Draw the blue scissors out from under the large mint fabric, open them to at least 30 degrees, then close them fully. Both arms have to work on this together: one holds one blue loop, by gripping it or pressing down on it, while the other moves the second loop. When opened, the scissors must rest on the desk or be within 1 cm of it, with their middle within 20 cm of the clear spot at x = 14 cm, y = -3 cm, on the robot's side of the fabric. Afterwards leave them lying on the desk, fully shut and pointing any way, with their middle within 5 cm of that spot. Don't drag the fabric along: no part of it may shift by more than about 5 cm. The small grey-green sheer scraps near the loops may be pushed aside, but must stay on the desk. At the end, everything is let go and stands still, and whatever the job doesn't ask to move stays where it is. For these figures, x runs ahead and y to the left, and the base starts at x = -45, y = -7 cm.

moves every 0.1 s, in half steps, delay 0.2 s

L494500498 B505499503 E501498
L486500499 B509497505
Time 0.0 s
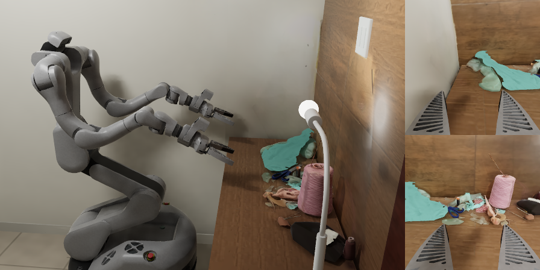C520 R531664639591542495495498400119e378647663 L542665762592540499497505400119e385647779 E500533

L480504500500502500500 B514495506
L478506500 B518494507
L480506497500504502500 B520493508
L480506497 B521492508
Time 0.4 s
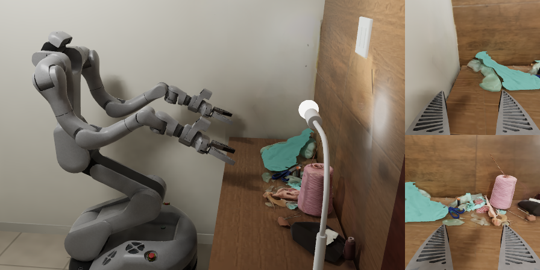C520 R534663640591542496497498400119e380647662 L541665763592539499497505400119e384649779 E500533

L480504499 B521492508
L478504497500504500500 B521492508
L480506497 B521492508
L480506499 B521492508
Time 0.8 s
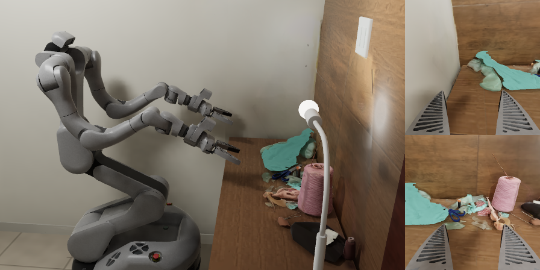C520 R539663640591542497498498400119e385647660 L541664762592539499497505400119e384650778 E500533

L480504499498504502500 B521492508
L478504497 B521491508
L480504501 B521491508
L480504497500502500500 B521491509
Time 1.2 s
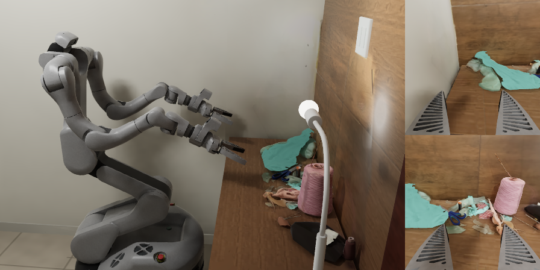C520 R545663640591542499500498400119e390647658 L541665763592540498496505400119e384651777 E500533

L480506497 B521492508
L478506499500504502500 B521492509
L480504496 B521492508
L480504500 B521492508
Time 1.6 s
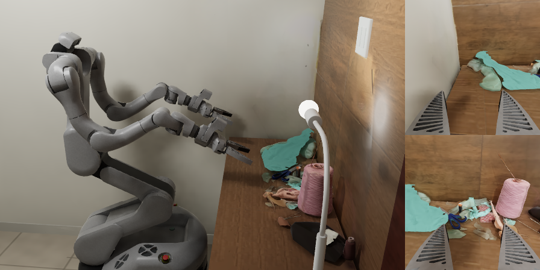C520 R551663641591542501501498400119e396647655 L541665762592540499497505400119e384652775 E500533

L480504498500504500500 B521492508
L478504498 B521492508
L480504498 B521492508
L480502496498502500500 B521492508
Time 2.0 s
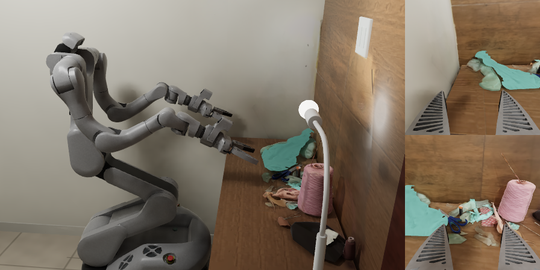C520 R556663641591542502503498400119e401647654 L541665763592540499496505400119e385652774 E500533

L480504498498504502500 B521491508
L478506498 B521491508
L480504498 B521491509
L478504498500504500500 B521492508
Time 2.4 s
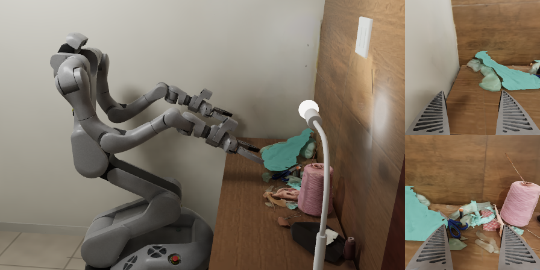C520 R562663641591542503504498400119e407647652 L541665763592540499497505400119e385653773 E500533

L478504498 B521492509
L480504500 B521492508
L482500496500504500500 B521492508
L482500497 B521491508
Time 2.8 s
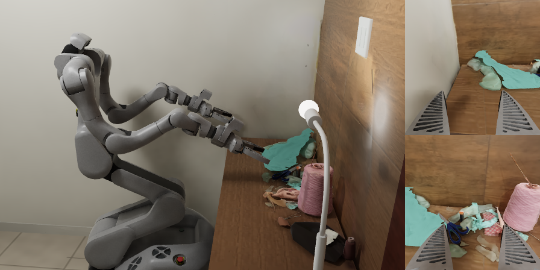C520 R568663642591542505506498400119e412647649 L541665763592540499497505400119e385653772 E500533

L480502499 B521491508
L478504497 B521491508
L478504497500504502500 B521492508
L480504497 B521492508
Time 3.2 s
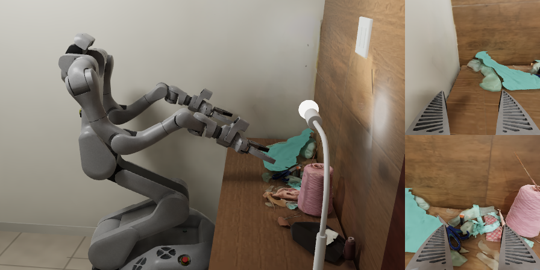C520 R573663643591542506508498400119e418647648 L541665762592539499497505400119e385654770 E500533

L480504499 B521492508
L478506497498504500500 B521492509
L478506497 B521492508
L480502497 B521492508
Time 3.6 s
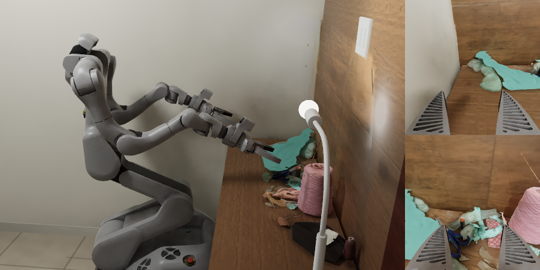C520 R579663643590542508509498400119e424647646 L541665762592540499496505400119e385654769 E500533

L482498495500504500500 B521491508
L482498497 B521491508
L480500498 B521491508
L480504496500504500500 B521491508
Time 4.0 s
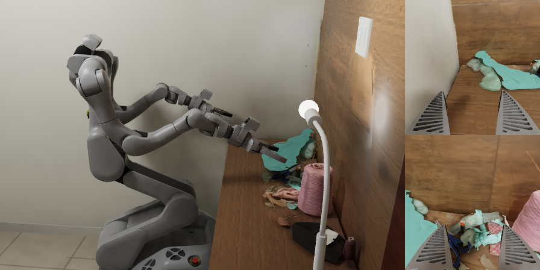C520 R585663644590542509511498401119e429647644 L541665763592540499496505400119e385654767 E500533

L478506496 B520492509
L480500498 B520492509
L482498496500504500500 B520492508
L482500496 B521492508
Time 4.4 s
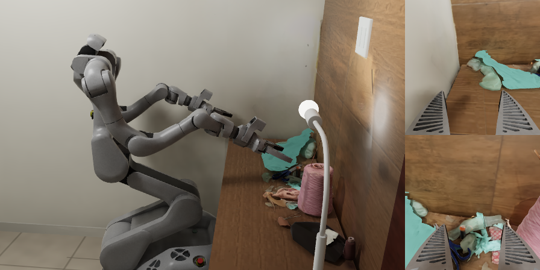C520 R591663645590542511513498401119e436647642 L541665763592540499497505400119e385653766 E500533

L480500496 B521492508
L488500497 B516493506
L496500498 B512494504
B507496502
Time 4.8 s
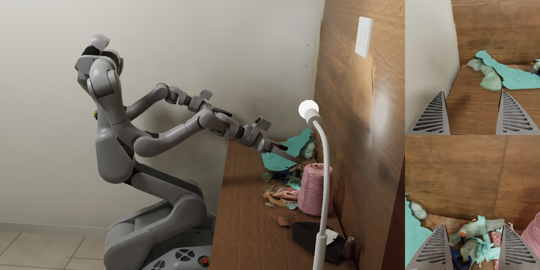C520 R596663646590542512514498401119e440647641 L542665763592540500497505400119e385653764 E500533

hold
hold
hold
hold
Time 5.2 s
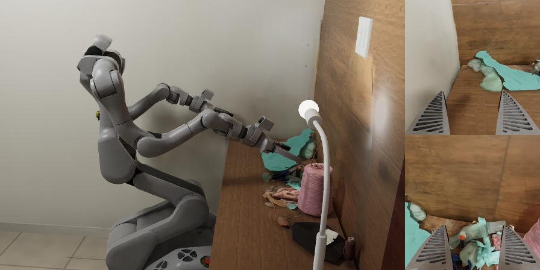C520 R597663646590542513515498401119e442647640 L543665762592540499497505400119e386653763 E500533

hold
R491508507497494506460
R482516512497488512460
R476520519494480515460
R473518525494476519460
R469520523493474521460
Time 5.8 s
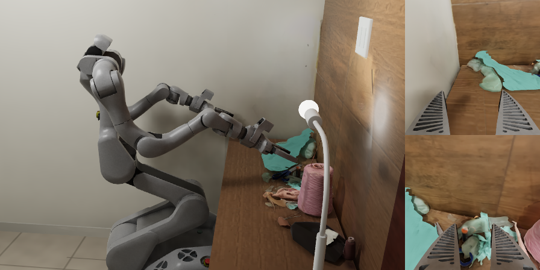C520 R594667649585549519523498403067e444646636 L543665762592540499497505400119e386653763 E500533

R469518521493474521482
R470522519491476521500
R472522519491476521500
R472522517492476519500
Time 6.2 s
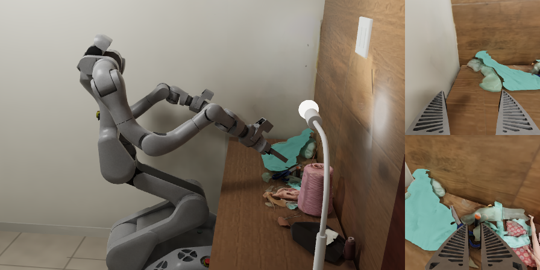C520 R587673655572563531541498409025e450643627 L543665762592540499497505400119e386653763 E500533

R479518512494480517500
R487510507494486513500
R498508504497490508500
R502512504500494504500
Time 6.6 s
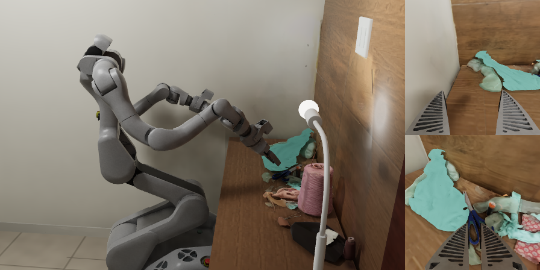C520 R581679659558573537554500416025e456639621 L543665762592540499497505400119e386653763 E500533

R503512506500496502500
R503508510
R503506508500496500500
R503506508500494502500
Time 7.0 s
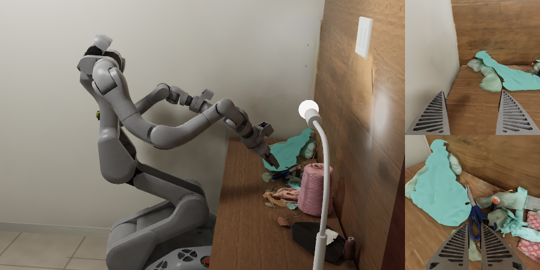C520 R580682659554575538556501417025e459637619 L543665762592540499497505400119e386653763 E500533

R503506508
R505502507
R503502506500498500500
R503502506e505494493
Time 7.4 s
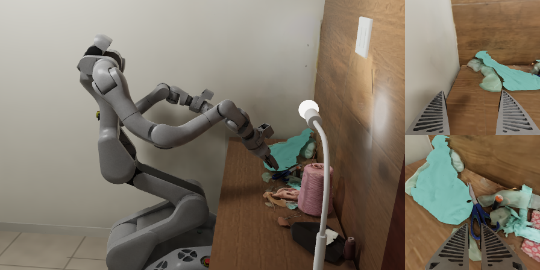C520 R580684660553575539558502418025e459636618 L543665762592540499497505400119e386653763 E500533

R505496505
R510490497
R506492501
R505492505
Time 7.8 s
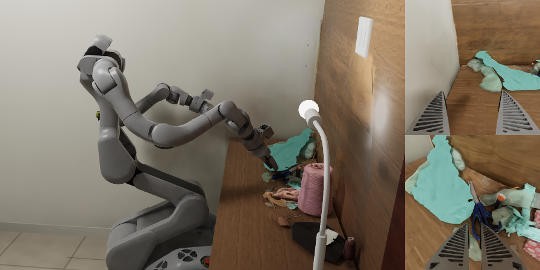C520 R580685660552576539558502419025e459636618 L543665762592540499497505400119e386653763 E500533

R506494503
R504496502
hold
hold
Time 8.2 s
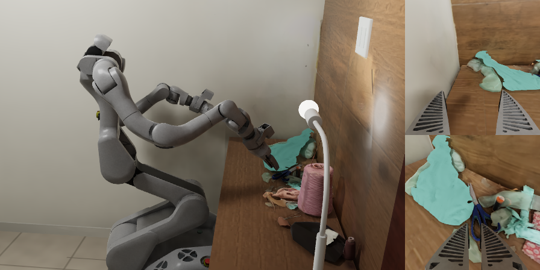C520 R581684660552576539558502419025e460636618 L543665762592540499497505400119e386653763 E500533

hold
R502504502500500500491
R504508504500500500491
R505512507
R507510507
R507510507
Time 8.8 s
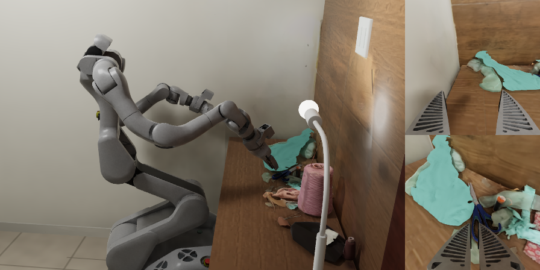C520 R581686661552576539558502419016e460636618 L543665762592540499497505400119e386653763 E500533

R505506505
R504508502
R506510501
R508512503500498500500
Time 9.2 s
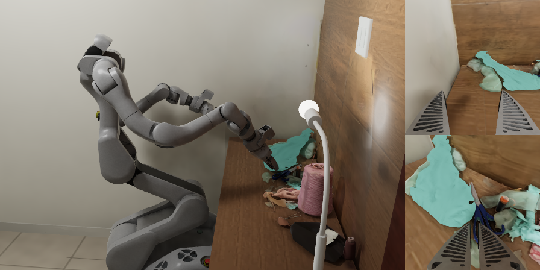C520 R582687663552576540558502419016e460635620 L543665762592540499497505400119e386653763 E500533

R506508501
R506508499
R504512498
R504514500
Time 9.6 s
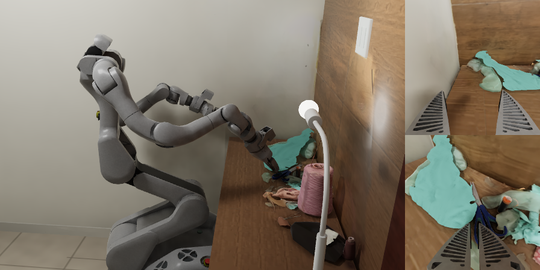C520 R583689664552575541559503419016e460635620 L543665762592540499497505400119e386653763 E500533

R504510498
R502510496
R502512496
R502516496
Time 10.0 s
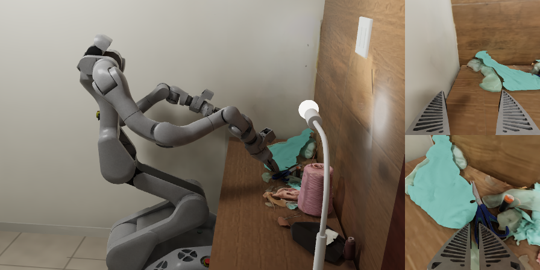C520 R583691664551575541559503420016e460635621 L543665762592540499497505400119e386653763 E500533

R500518496e499502492
R498516496e497502490
R501510492
R503504494
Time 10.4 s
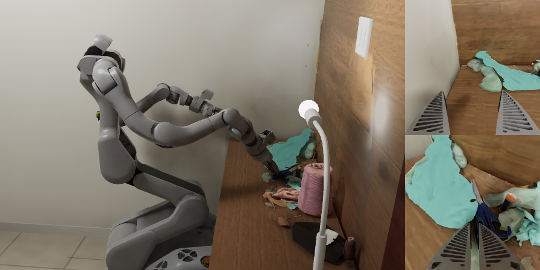C520 R583693664552576540559503420016e460636620 L543665762592540499497505400119e386653763 E500533

R500502498500500500484
R500502500500500500484
R500502500500500500495
R500502500500500500495
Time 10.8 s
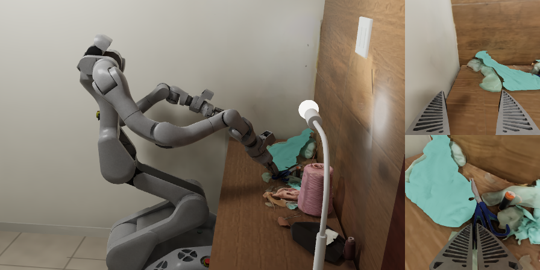C520 R583694664552576540559502419006e460635620 L543665762592540499497505400119e387653764 E500533

R500502500500500500494
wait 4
R498498498498500502494 L503504474502508502493
R495494495 L506506450504516504493
R489488487496500504494 L510510435503520508484
R486486482493500505495 L510514433505522511488
R486486482493500505494 L509512437505520509494
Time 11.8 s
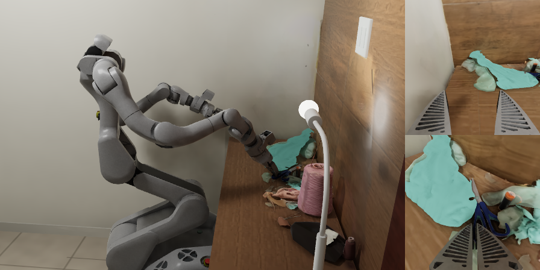C520 R582693663551577539559502419006e460635619 L544666753590542492488506401105e389652766 E500533

R481484476 L511512439505520507489
R473486469498502504495 L512514433503520508489
R467494468 L511512439505518509494
R469496470 L511508439505520507489
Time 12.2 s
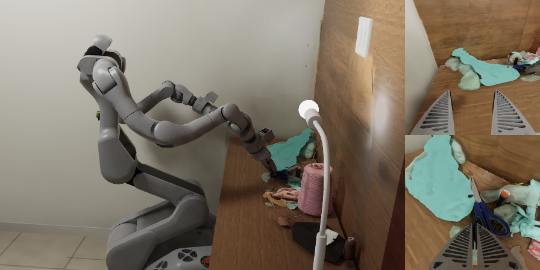C520 R578690658549579536559500419006e460635616 L546668737585548478471508405085e398649772 E500533

R469494470 L512510435505522507488
R471494472 L511510441505520509494
R462490465502500500494e472508450 L511510443505522509490
R451484456502498498494e461510437 L513508439507526509490
